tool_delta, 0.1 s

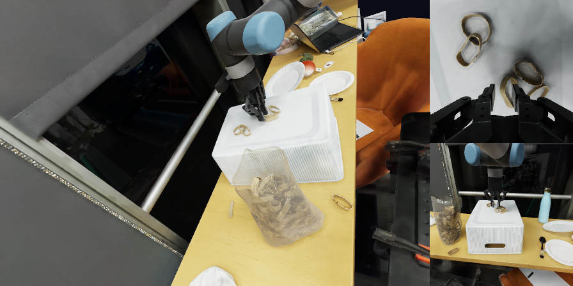R -40 391 576, 0 100 -1, 45 1 89, 25. Camera 583, -31 57 76, 88 48 0

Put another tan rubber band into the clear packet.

R499499504500500499501
